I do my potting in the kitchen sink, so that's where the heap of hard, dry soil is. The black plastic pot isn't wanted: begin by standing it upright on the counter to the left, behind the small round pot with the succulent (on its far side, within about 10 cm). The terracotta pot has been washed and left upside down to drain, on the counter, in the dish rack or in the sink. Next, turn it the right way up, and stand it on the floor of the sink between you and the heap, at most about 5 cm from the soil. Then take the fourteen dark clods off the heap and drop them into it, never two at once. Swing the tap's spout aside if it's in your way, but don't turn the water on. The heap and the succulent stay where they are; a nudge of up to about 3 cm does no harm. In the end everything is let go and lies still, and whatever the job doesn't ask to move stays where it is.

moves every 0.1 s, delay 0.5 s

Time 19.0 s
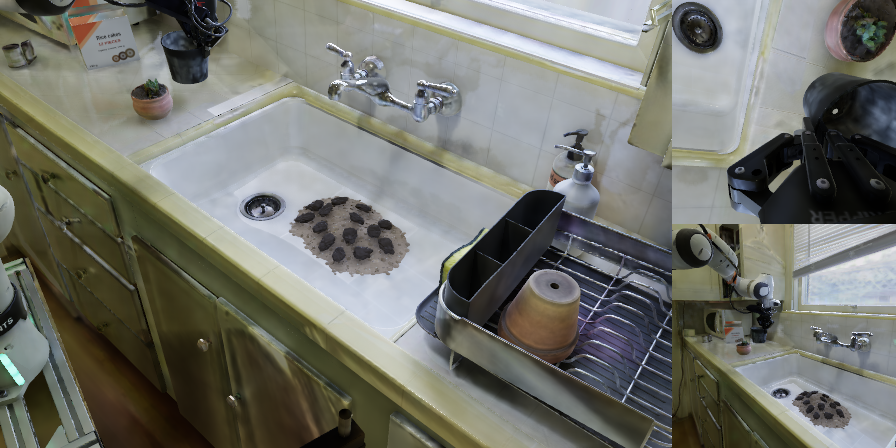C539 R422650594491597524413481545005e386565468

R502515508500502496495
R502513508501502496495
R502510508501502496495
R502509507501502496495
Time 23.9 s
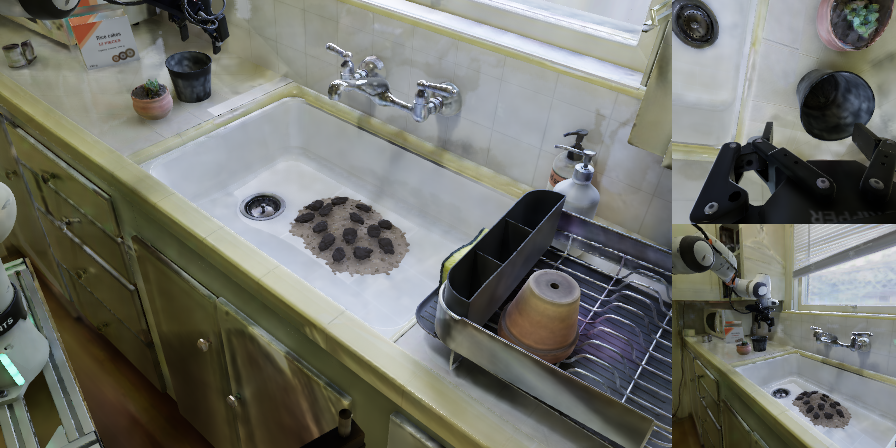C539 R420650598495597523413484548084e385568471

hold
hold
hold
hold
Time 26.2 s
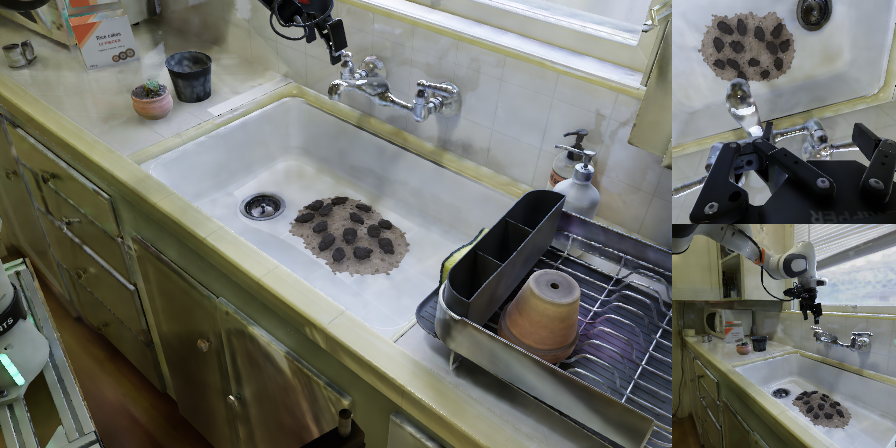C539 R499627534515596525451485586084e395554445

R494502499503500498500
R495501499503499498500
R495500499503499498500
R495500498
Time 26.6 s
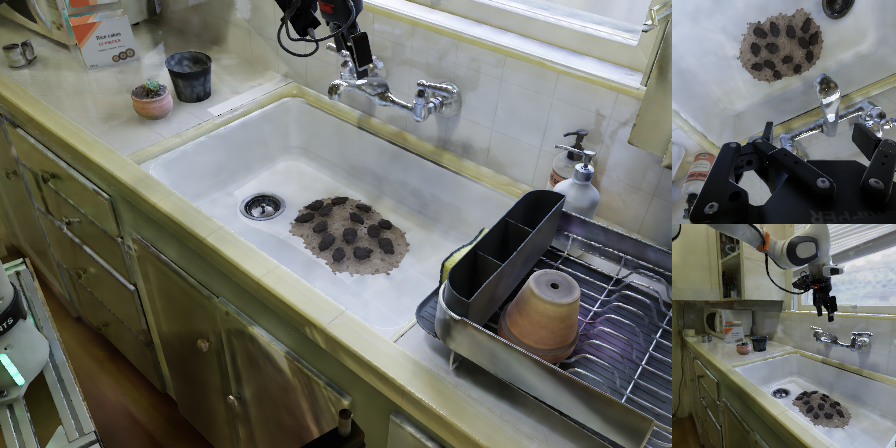C539 R507622515518595526462482591084e393549437

R496499497
R498499497
hold
hold
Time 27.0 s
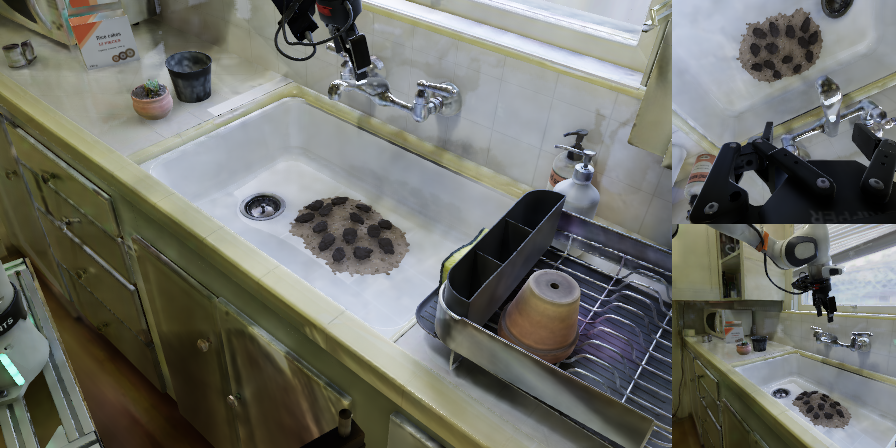C539 R507623515518594527463481591084e392549436

R501501501
R502501502
R502501502
R502501501
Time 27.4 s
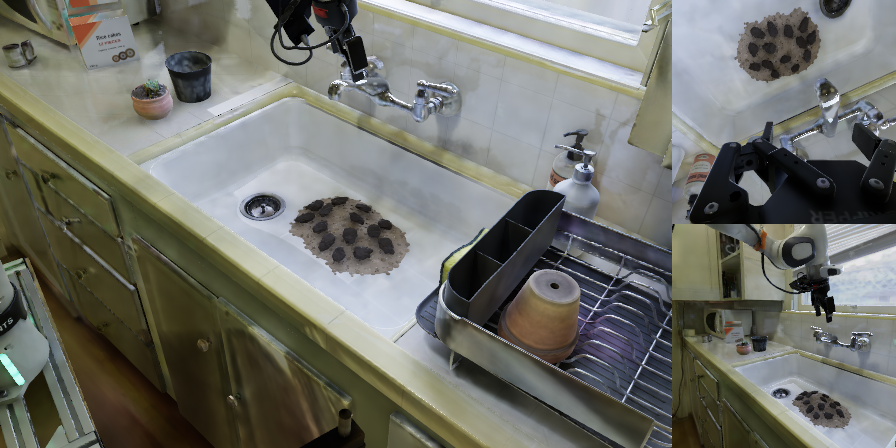C539 R505623514519594529462480590084e391548434

R502501501
R502501501
R502501501
R503503502499501500460
R503505502499501500460
R505510504500501500460
R507514505500501500460
R508519507500500500460
R508522508500500500460
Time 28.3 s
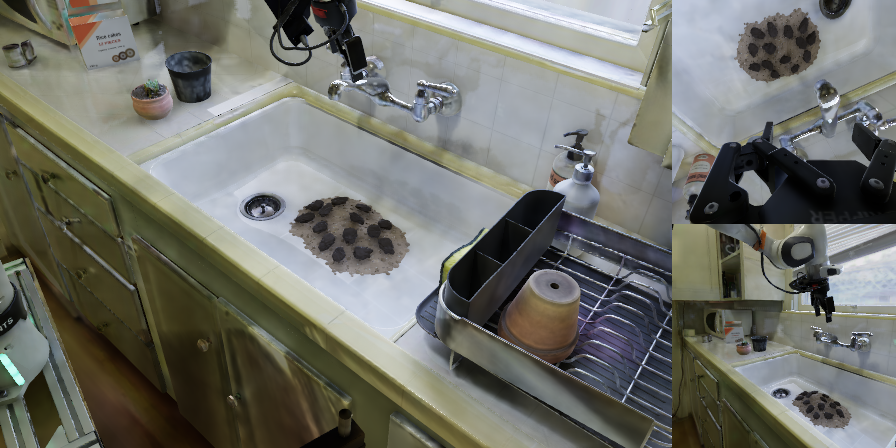C539 R505623514519594529462480590083e391548434

R508524509500500500460
R508524509500500500464
R508523509500500500473
R508523510500500500482
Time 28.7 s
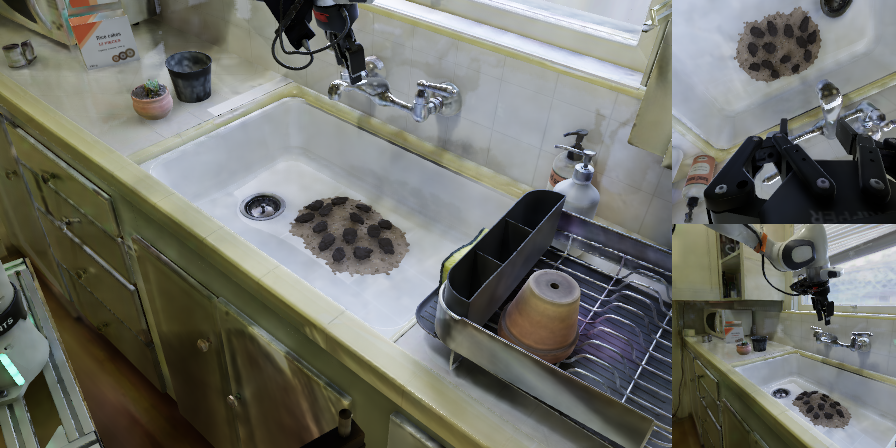C539 R506625515519594529462480590050e392548435

R504520512500500500491
R500518514
R490513519
R480508524
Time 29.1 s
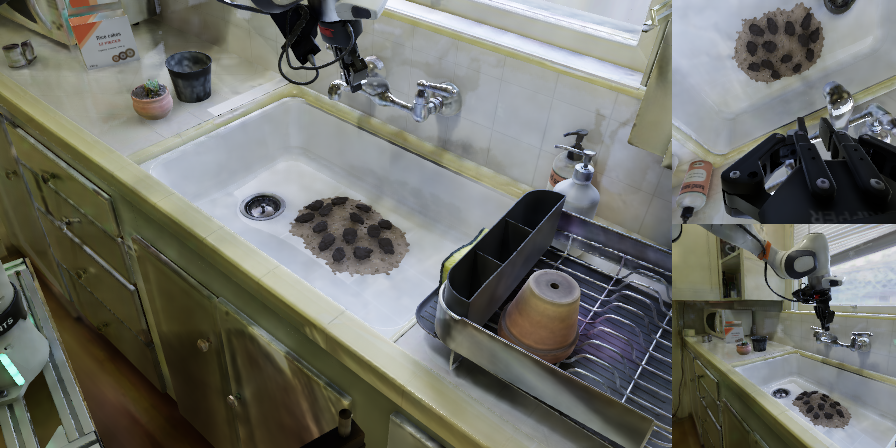C539 R508633517519594529462480590009e394550438

R472504529
R466501533
R465500538
R465498541
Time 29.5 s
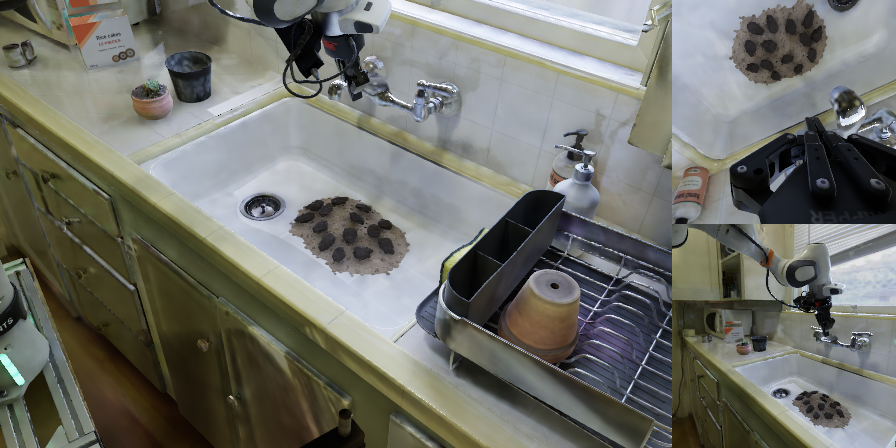C539 R509639519519594529462480590000e396552441

R470497543
R476497545
R485497542
R493497540
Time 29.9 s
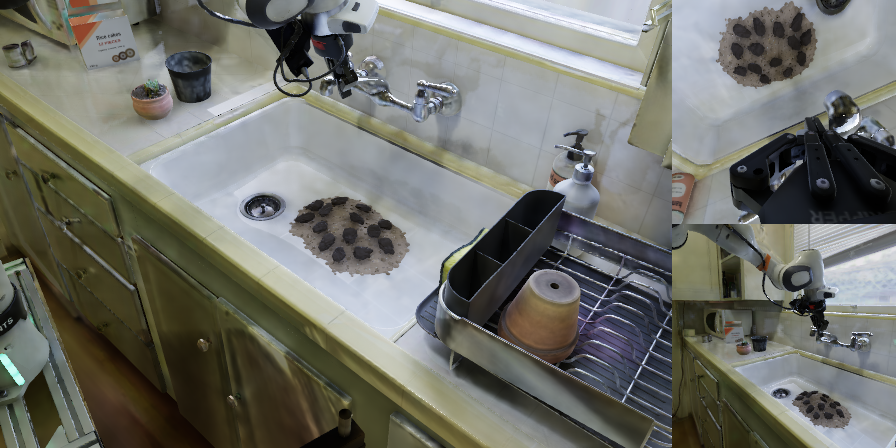C539 R502641529519594530461479590000e395552443

R498498526
R500498512
R498498497498501500540
R496497487498501500540
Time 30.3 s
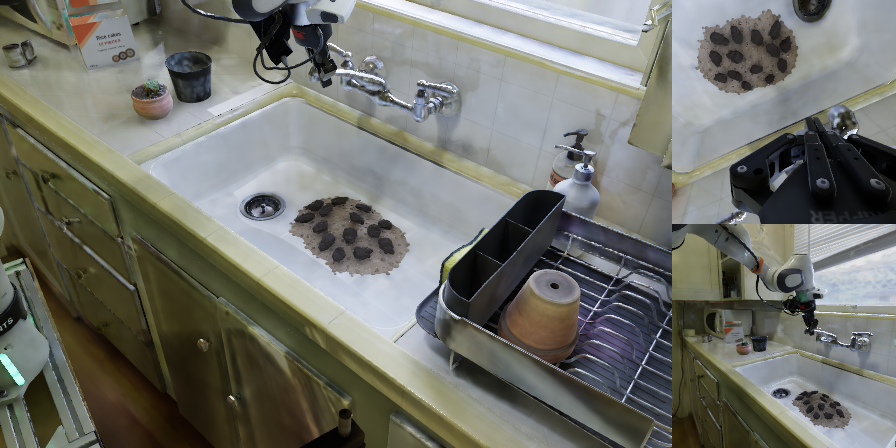C539 R494641539518594530461479590000e393553446

R494497482498501500540
R490496477499501500540
R488494475499501499540
R487494473499501499540
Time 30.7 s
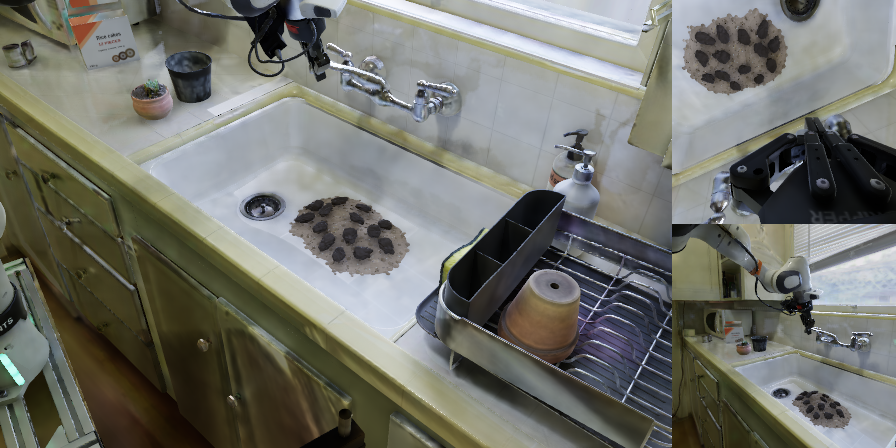C539 R491641545518594530461479590001e393554448

R487495472499500499540
R488496473499500499539
R489497475499500499530
R491498478498500499522
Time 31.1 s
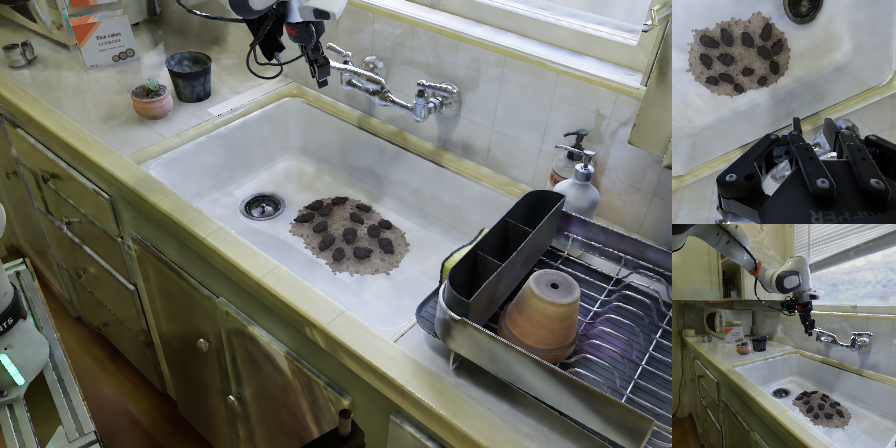C539 R491642542518594530462479590032e392553447

R492498480498499499513
R493497482498499499505
R494497483
R495497484
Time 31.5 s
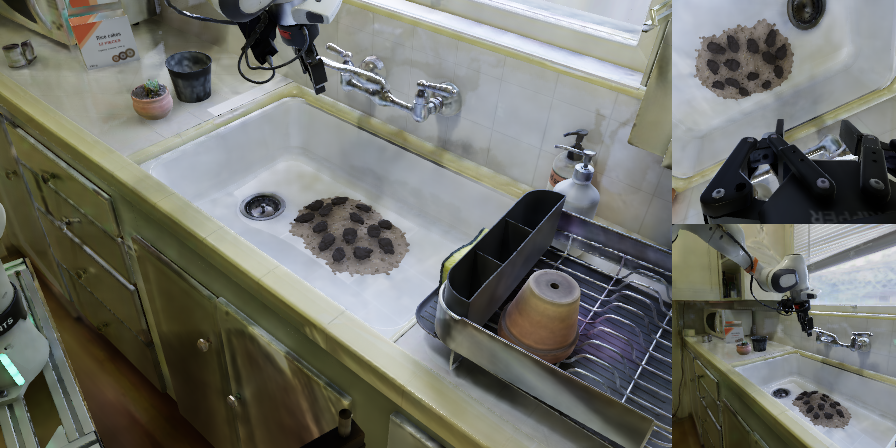C539 R488641537518594530463478590067e390550443

R495497485
R496497487
R497497489
R498497491
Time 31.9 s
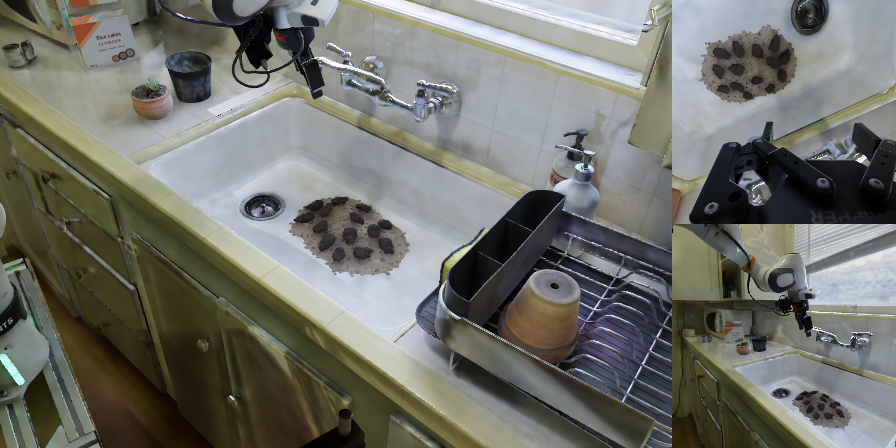C539 R486641534518594530463479590084e388549440

R499497492
R499497493
R498498496
R498499499
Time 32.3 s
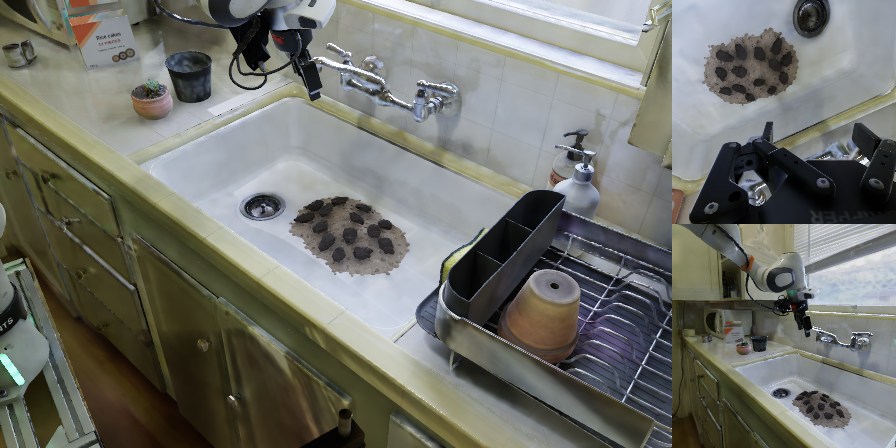C539 R485641532518594530463479590084e387548439

R498500501
hold
hold
hold
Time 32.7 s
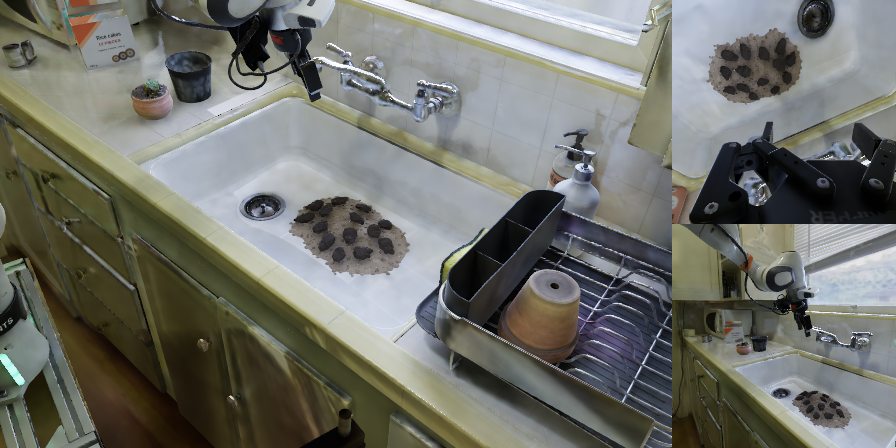C539 R486640530519594529462480590084e387547437

hold
hold
R512501494500503499500e503501501
R540502474498510497500e510504502
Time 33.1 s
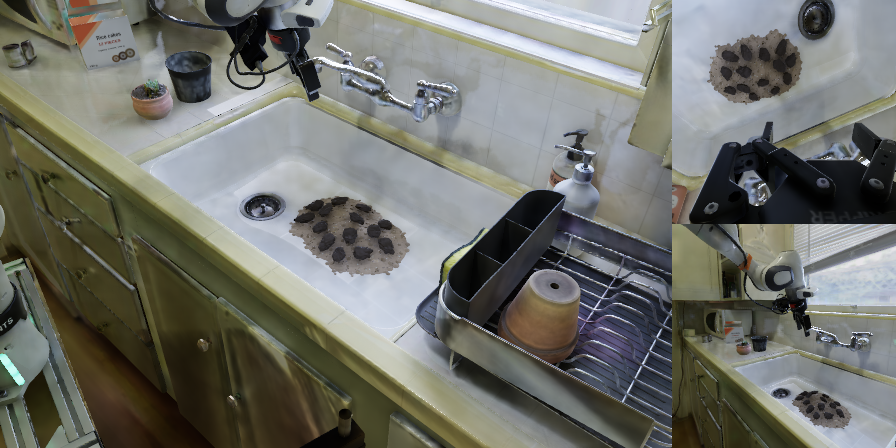C539 R485640530519594529461480590084e386547437

R579503442496519493500e521508503
R618504404494528489500e534513503
R597504423495522491500e531513505
R612505399493526489500e540518503
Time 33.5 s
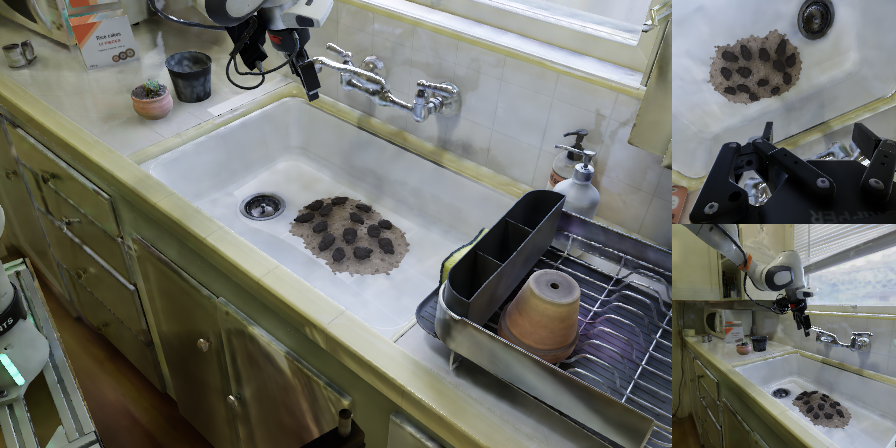C539 R485640529519594529462480590084e387547436

R622504372492532486500e548523499
R596503400493525489500e540520501
R600504370492528488500e546524494
R567503416495519492500e534519498
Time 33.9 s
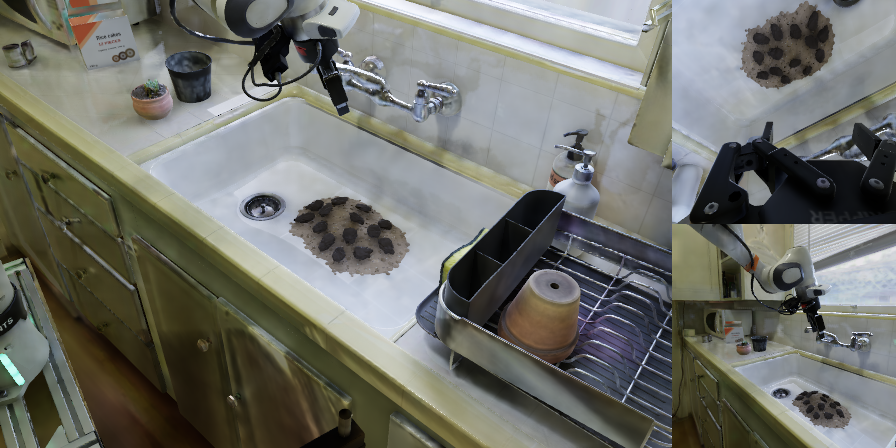C539 R510640505533593519482487597084e392548435

R573502385493523489500e540523490
R573502359492526488500e543526482
R557501388493520490500e535522486
R551503381492520491500e535524482
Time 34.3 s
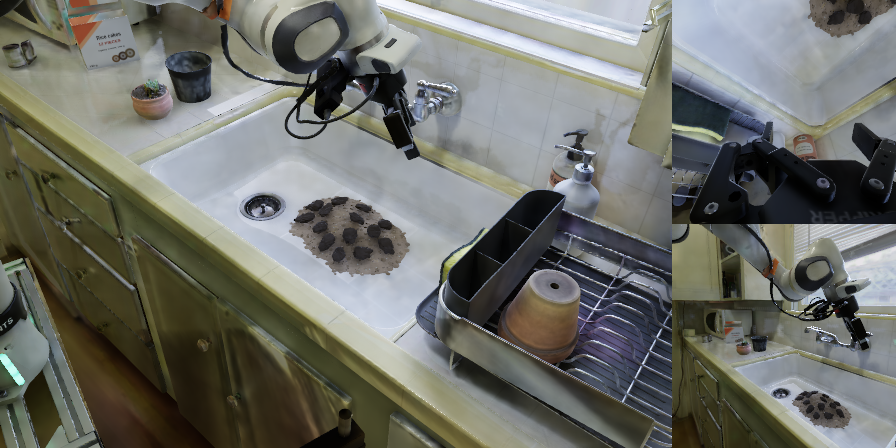C539 R536641473545589503506494600084e400551432

R540502397493517492500e531523483
R532501420494514493500e526520487
R524501451496508495500e519516493
R517501480498504497500
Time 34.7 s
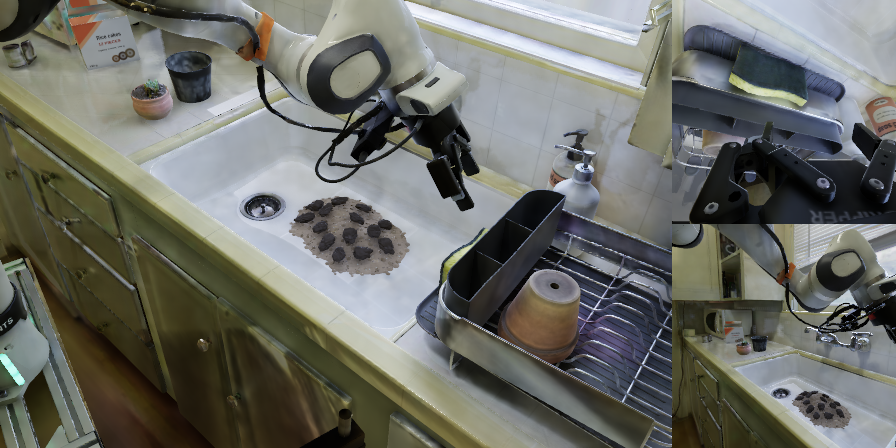C539 R555641435553583485530499595084e409556427

R513500498
R511499503
R510499503
R510500502
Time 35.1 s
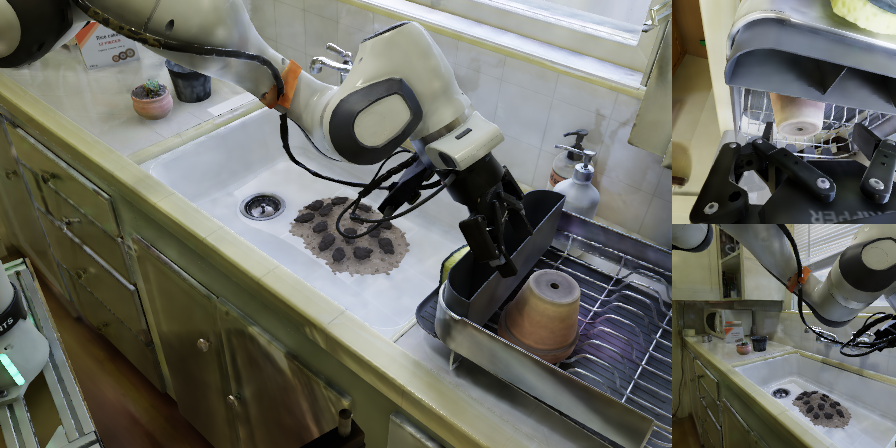C539 R564642401555578469547501588084e416560421

R508501501
R506501499
R503501498
R500500498
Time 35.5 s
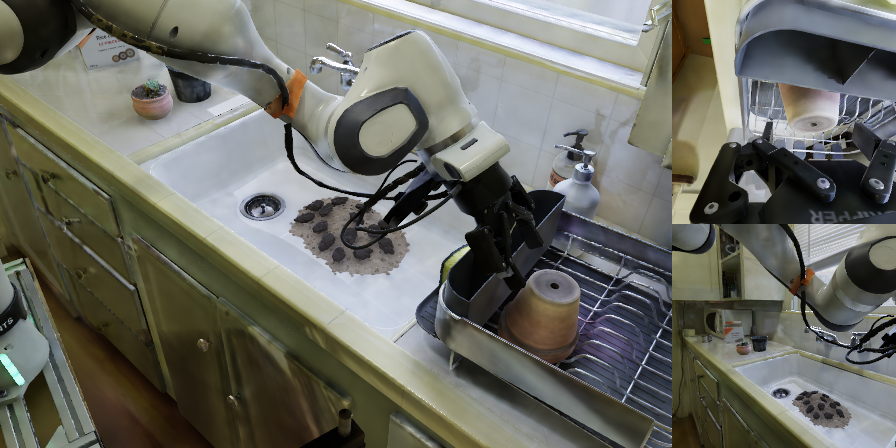C539 R565642400556577469548500588084e418561420

R499499498
R497499499
R497499499
R497500500
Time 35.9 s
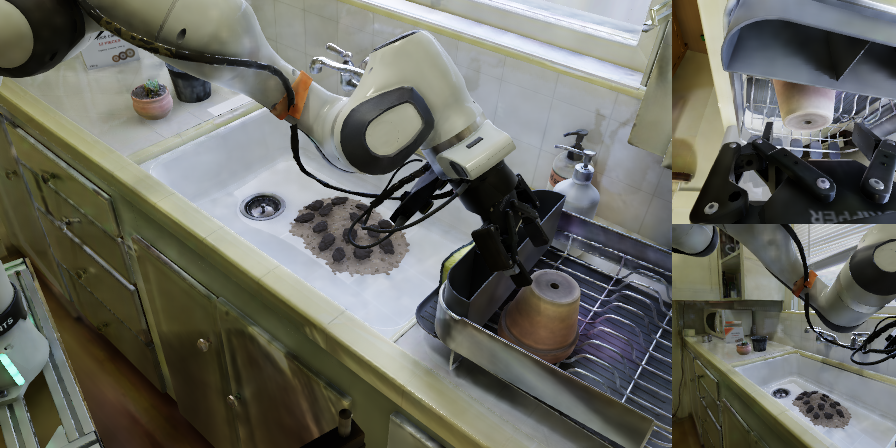C539 R568642401556576468548501588084e419562421

R497500501
R498500501
R498499501
R498499500
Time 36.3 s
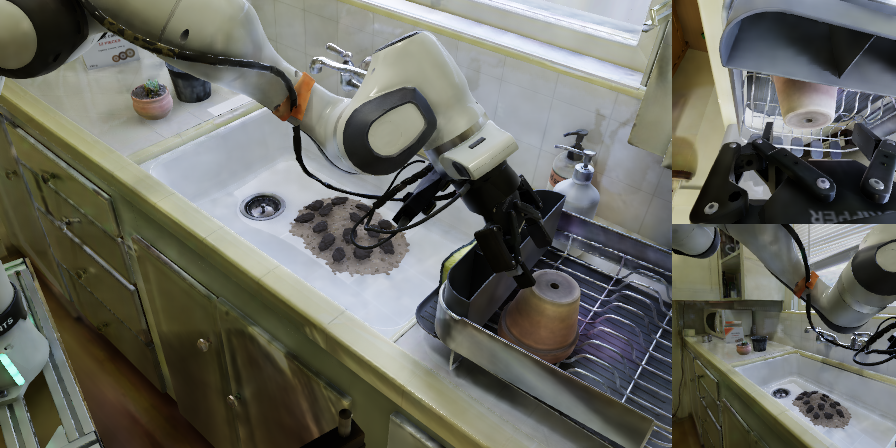C539 R568642401556576468548501588084e419563421

R498499500
R505507498502500503500
R512514496503500505500
R513514497503499505500
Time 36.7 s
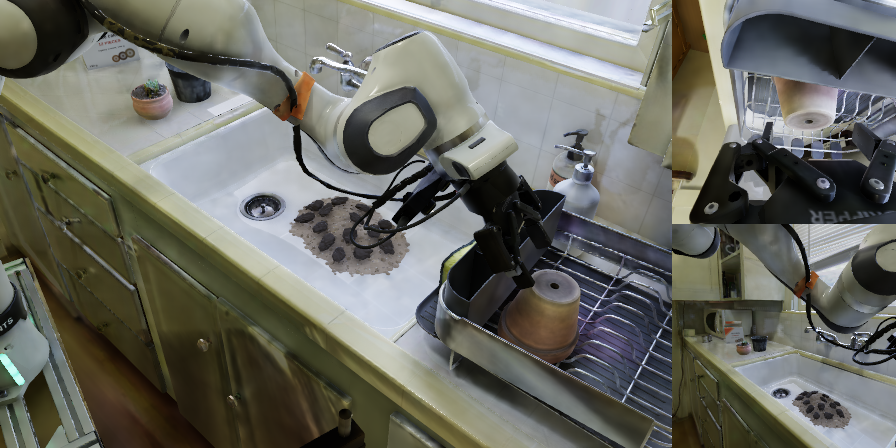C539 R568642401556576468548502588084e420563421

R518518495501498503500
R519520493
R519521493
R518519494
R517516495
R515513496501497500500
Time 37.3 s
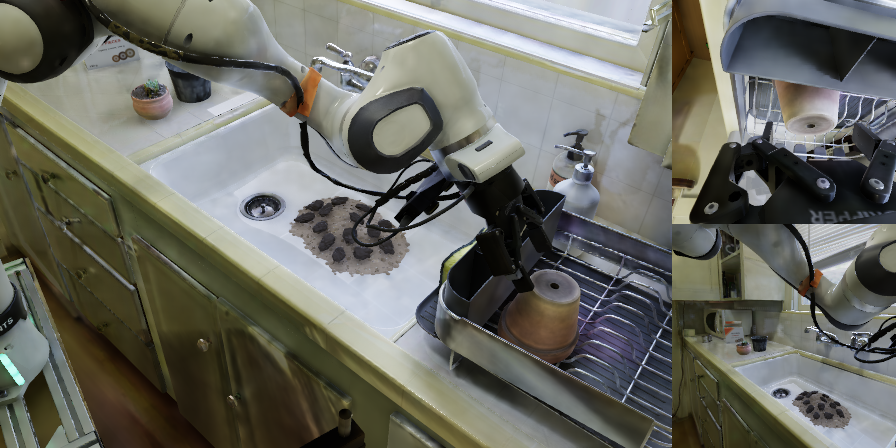C539 R568644400552579468550502587084e422565421

R514512496501497499500
R514511496501497499500
R513509497501497499500
R512508498501497499500
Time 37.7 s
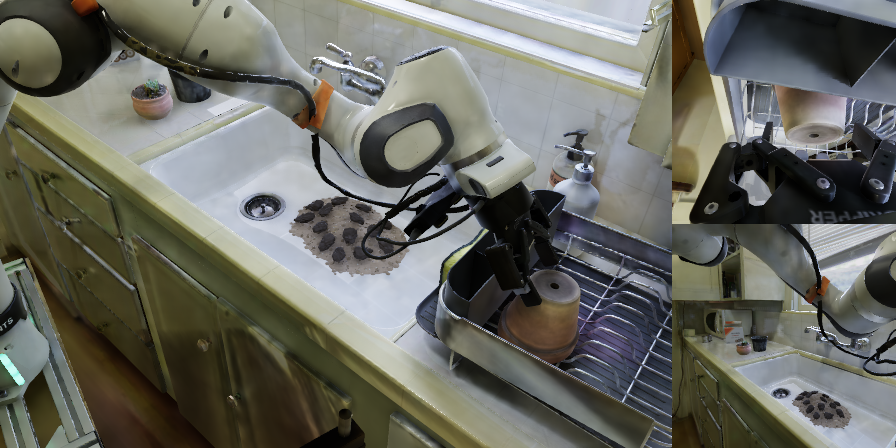C539 R571649398551580468550503586084e425568420

R511507499501497499500
R510506499501497499500
R509505499501497499500
R508504499501497499500
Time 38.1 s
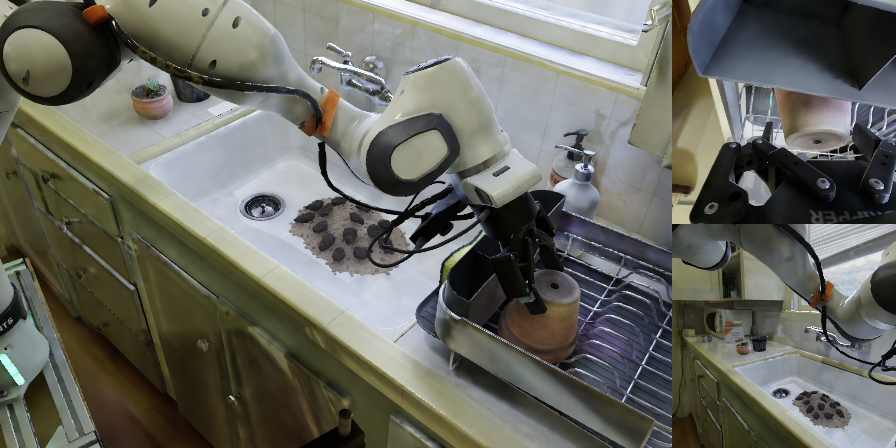C539 R573651397551580468550503586084e427571420

R508504499501497499460
R507503499501498499460
R505502499501498499460
R503502499501499499460
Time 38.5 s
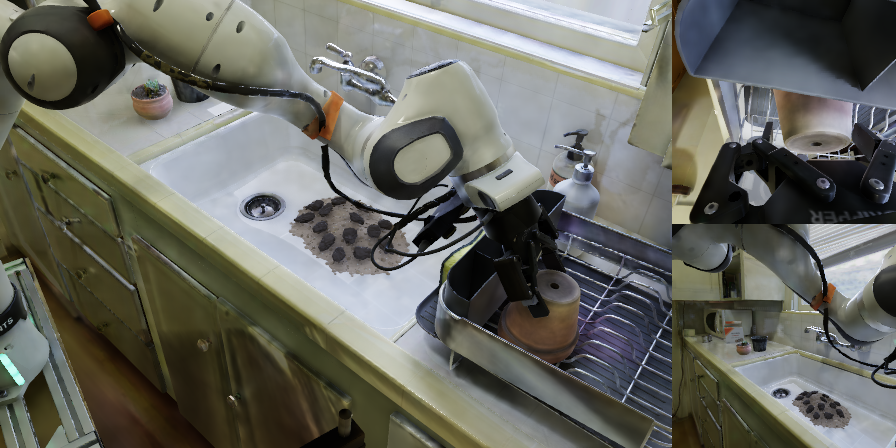C539 R573652397551580467550503586084e428572420

R503502500500499499460
R502502500500500499460
R502502500
R502502500
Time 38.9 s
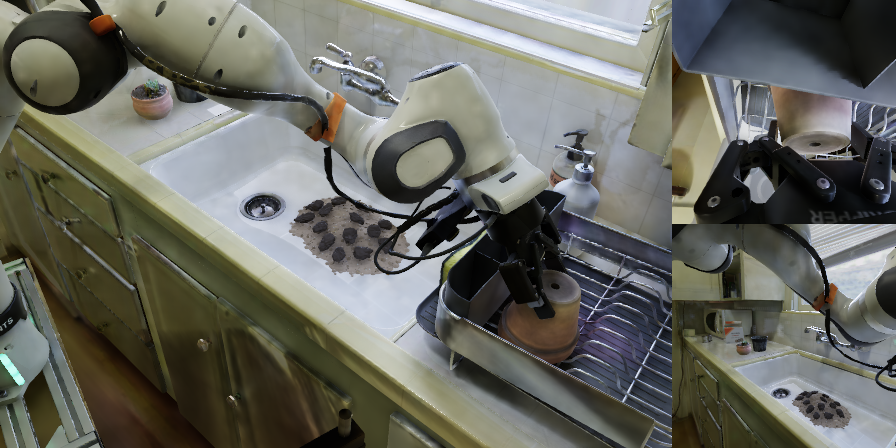C539 R575652397551580469549502587075e428572419

R502502500
R502502500
R502502500
R502502500
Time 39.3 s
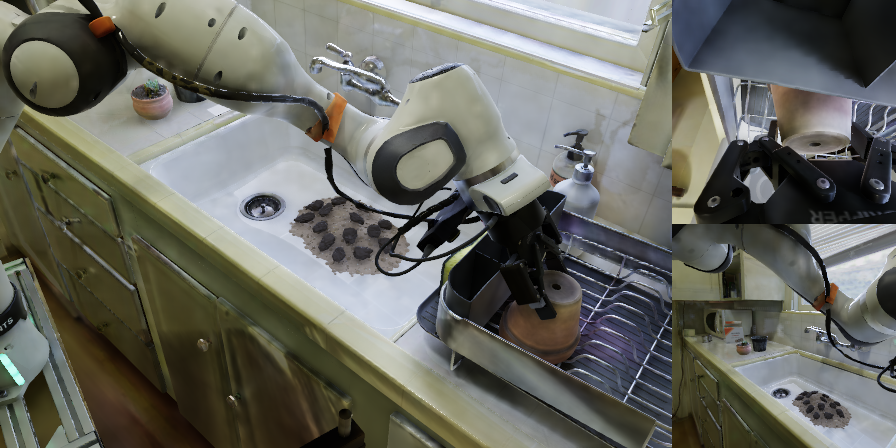C539 R575652397552580470548502588076e428572418

R502502500
R502502500
R502502500
R502499500
R502496500
R501485498
R500474496
R497458489
R492445483
R485435477
R479429474
R475426475500501503490
R474427477500500503490
R475427484501500504490
R477427490501500504490
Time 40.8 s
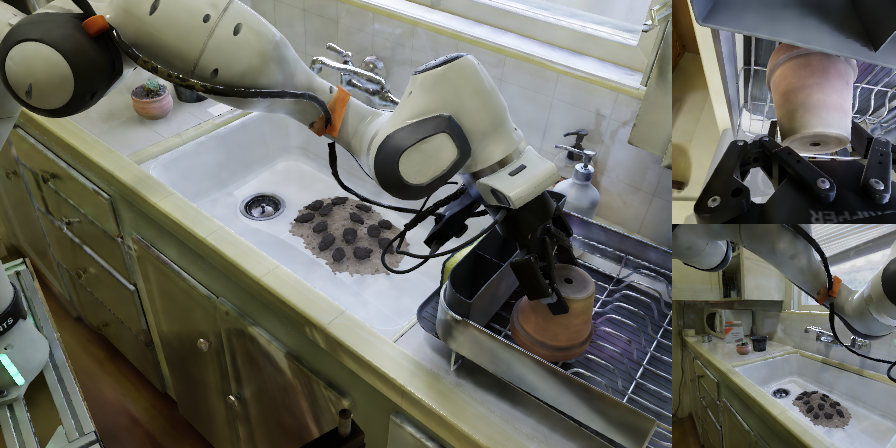C539 R577645393554579470548501588076e427571417

R480445498501501504490
R484464503501501503490
R486482505
R488492504
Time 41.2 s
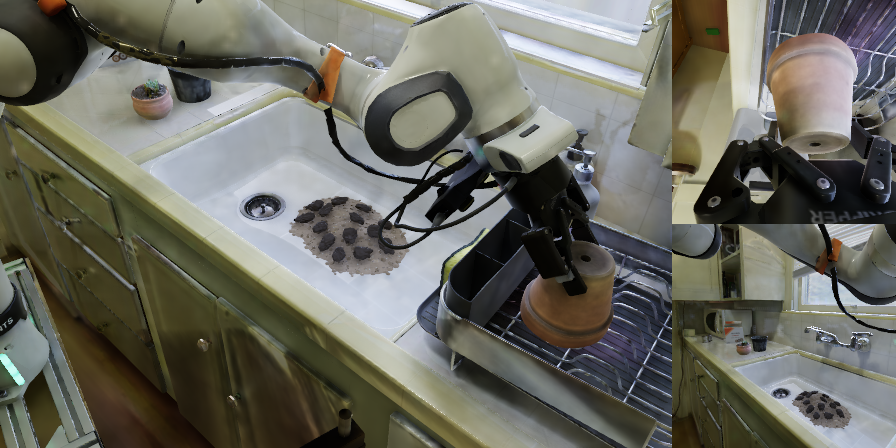C539 R574626384555578470548501588076e423566414

R488493503
R488492502
R489491502
R491491502
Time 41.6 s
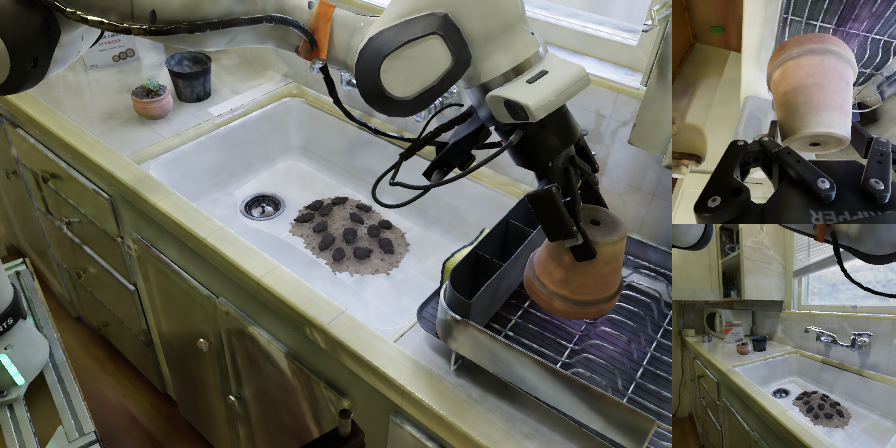C539 R572612381554579470548501588076e419562412

R493493502
R496497502
R497502501
R499504501
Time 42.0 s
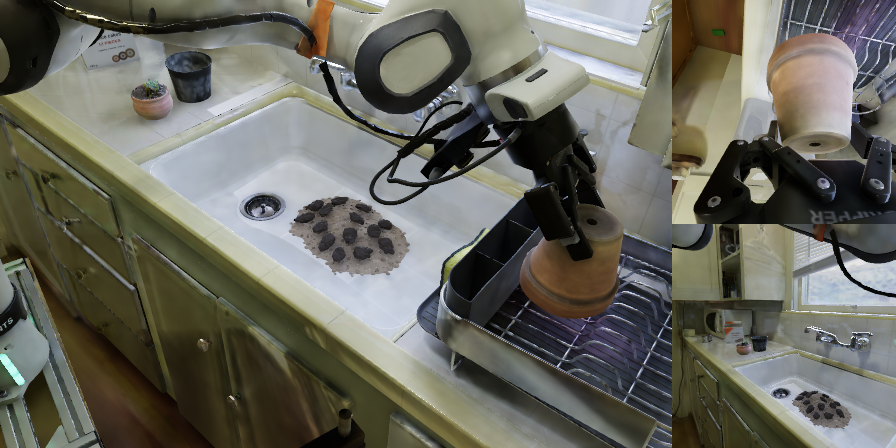C539 R571612382552580470548501588076e418562412

R499504501
R500502501
hold
hold
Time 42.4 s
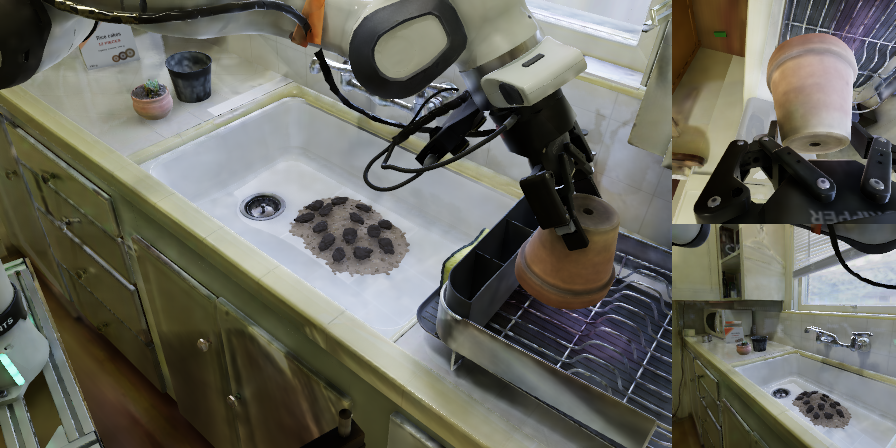C539 R570609382552580470549501587076e417561412

hold
R500499498
hold
hold
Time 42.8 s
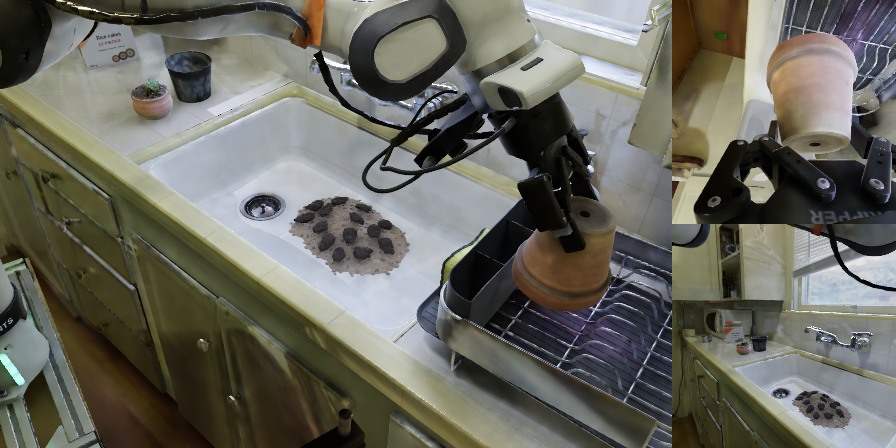C539 R569611382551581470548501588076e417560412

hold
hold
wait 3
R493489510501500503490
R486478519504501505490
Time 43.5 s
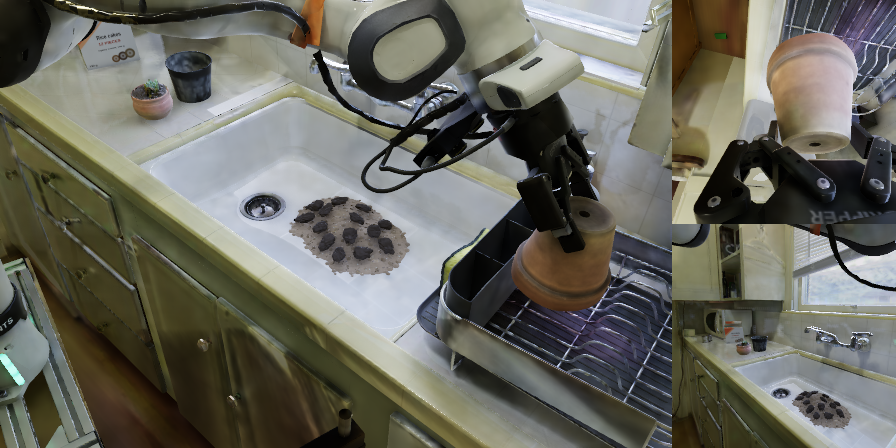C539 R569610382551580470548501587075e417560412

R476480530506502509490
R471485537508502511490
R469492541509503513490
R479498530507502510490
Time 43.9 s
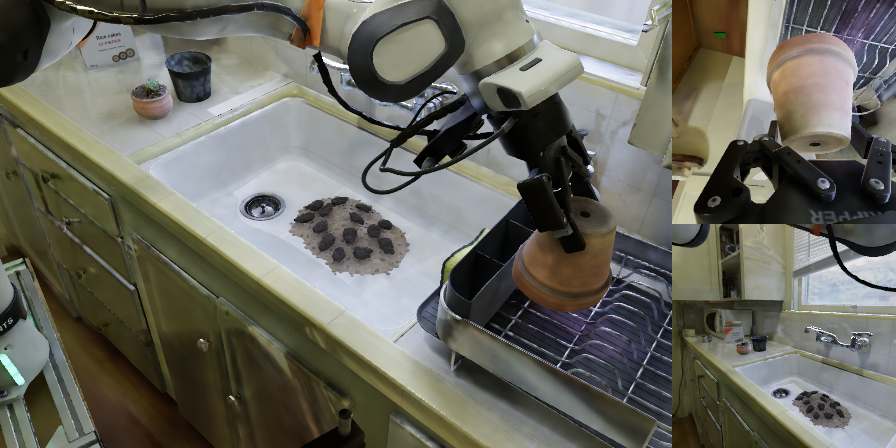C539 R569610382552580470548501588075e416560413

R480501529508503510490
R478504531508504510490
R474504536509504512490
R480501530508504509490
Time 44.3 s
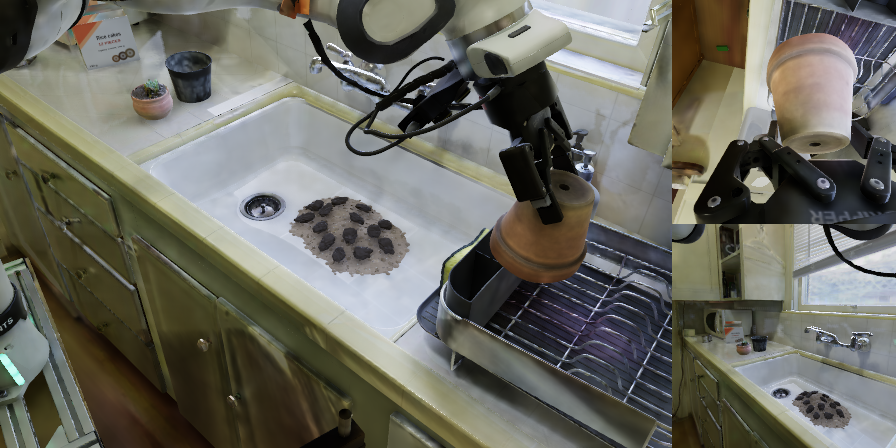C539 R562605390546585474549501587075e413557414

R479500532508504510490
R476501533509504510490
R473502538509504512490
R479501530507504509490
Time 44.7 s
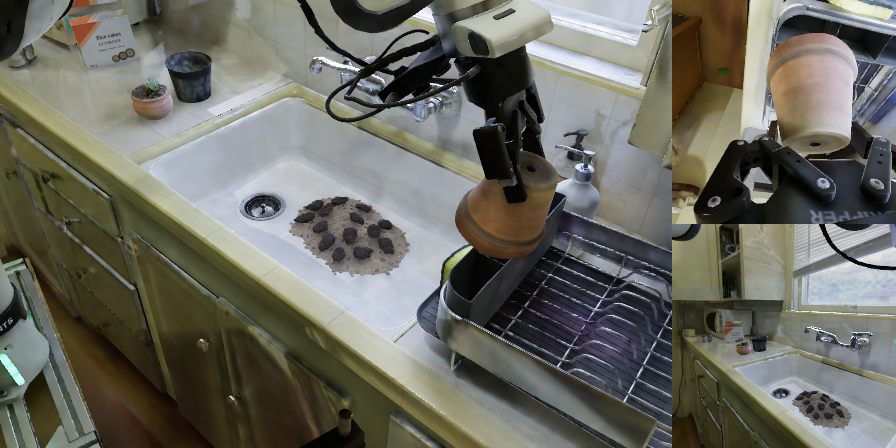C539 R554607400535591480550500587075e411556416

R479505531507504510490
R478511532508504510490
R475515534509504511490
R475522534508504511490
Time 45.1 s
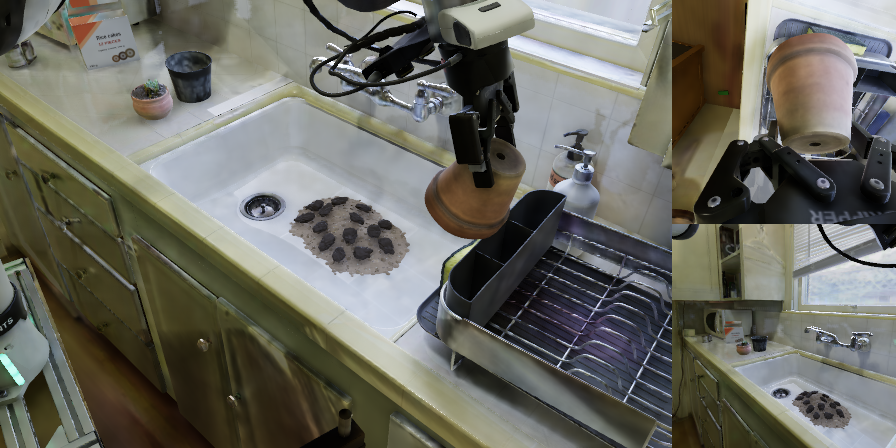C539 R548608408528595485551498586075e410555417

R474528533508504511490
R474533533508504511490
R479525524506504509490
R478525523506504509490
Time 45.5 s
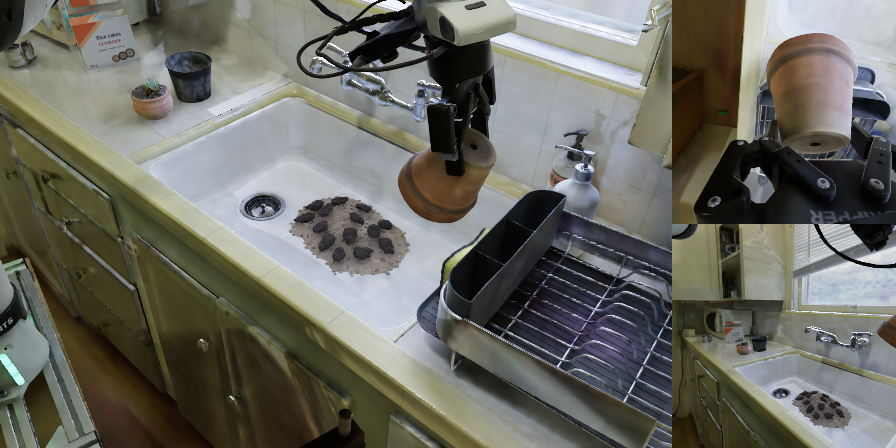C539 R541610417519598491553497585075e409554418

R477525525506504509490
R474529529507504510490
R478523524505504508490
R478523524505504508490
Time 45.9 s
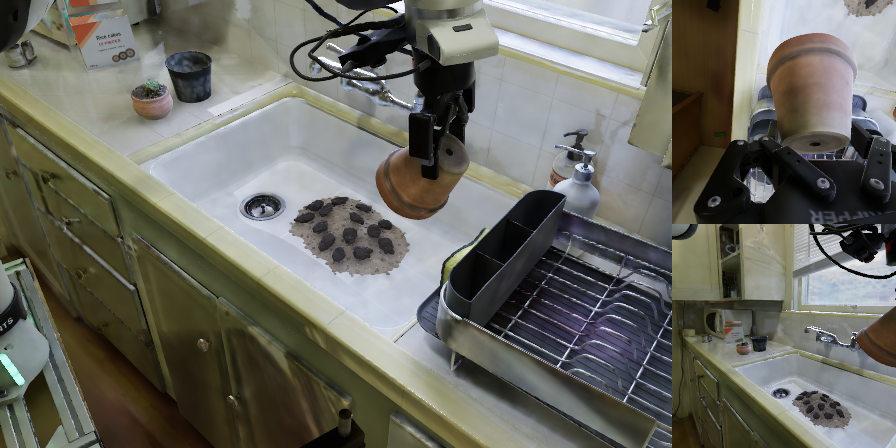C539 R536618427510599498555496584075e409554419

R478524526506504508490
R476528529507504509490
R481522524506503507490
R481523524506504507490
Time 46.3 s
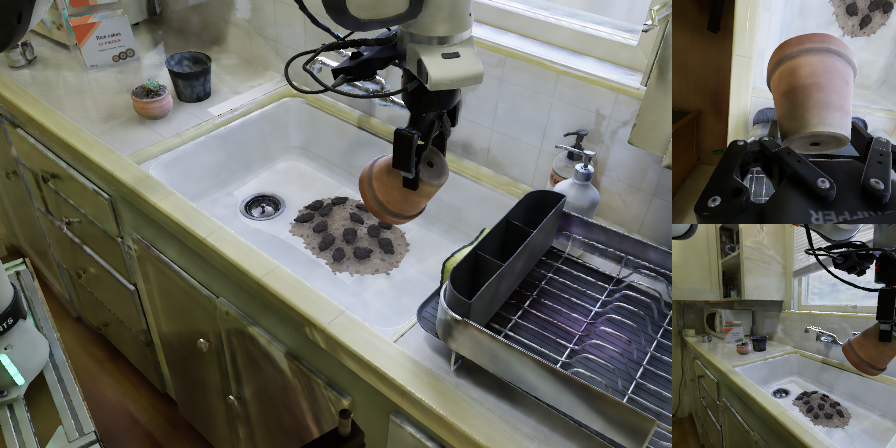C539 R530628434502600503557496582075e409554420

R482525526506504508490
R480530530507504508490
R485524525505504507490
R486526526505504507490
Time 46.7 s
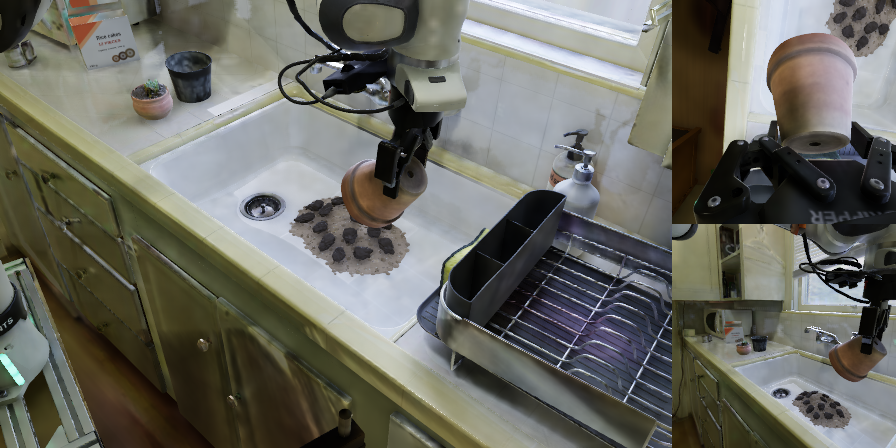C539 R524635440495600508558497582075e409554421

R486528528506504507490
R484532531507504508490
R488526525505504507490
R488527526505504507490
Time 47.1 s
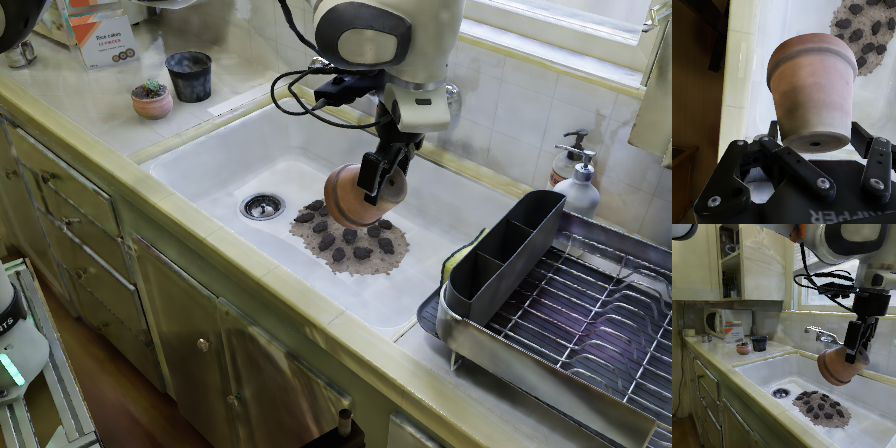C539 R518643446488598513559497581075e409554421

R487528528506504508490
R484531532507505508490
R488525526506504507490
R488526527505504507490
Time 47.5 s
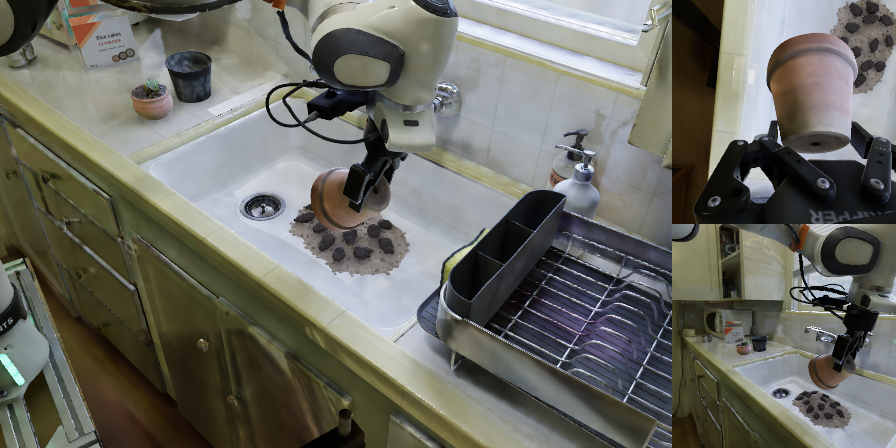C539 R512652453481596518560497580075e410555422

R487527529506504508490
R484530532507504509490
R488524527505504507490
R488526527505504508490
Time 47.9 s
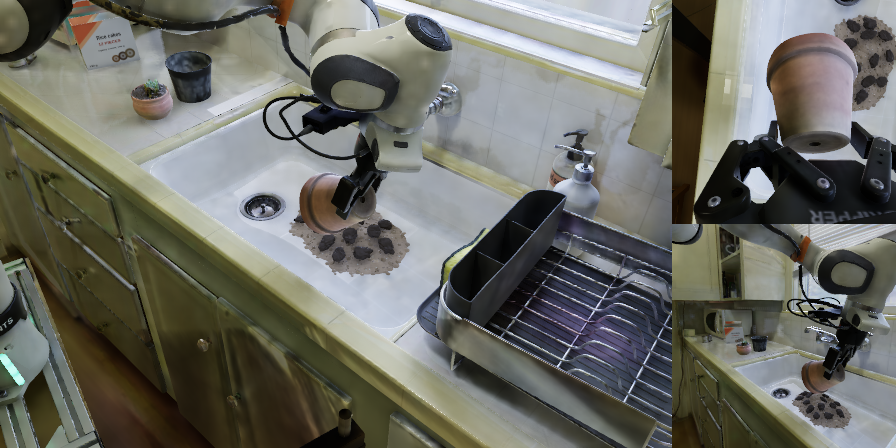C539 R507661460475594523562497579075e412557423

R487527529506504508490
R484530533507504509490
R488524527506504508490
R487526528506503508490
